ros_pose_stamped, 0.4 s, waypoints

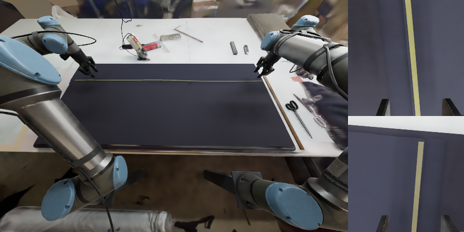R 741 -619 102, 0 0 -100, -100 -9 0, 55. L 734 633 103, 0 0 -100, 100 -7 0, 56. Camera 122 1 650, 43 2 -91, 2 -100 -1
right_pose: {position: {x: 0.7413, y: -0.6189, z: 0.1018}, orientation: {x: 0.739, y: -0.673, z: 0.000, w: 0.003}}
right_gripper: {position: 0.0552}
left_pose: {position: {x: 0.7340, y: 0.6334, z: 0.1033}, orientation: {x: -0.733, y: -0.680, z: 0.002, w: 0.001}}
left_gripper: {position: 0.0556}

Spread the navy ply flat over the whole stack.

right_pose: {position: {x: 0.7384, y: -0.6169, z: 0.0469}, orientation: {x: 0.707, y: -0.707, z: 0.000, w: 0.002}}
left_pose: {position: {x: 0.7338, y: 0.6361, z: 0.0467}, orientation: {x: -0.705, y: -0.709, z: 0.001, w: 0.001}}
left_gripper: {position: 0.0549}
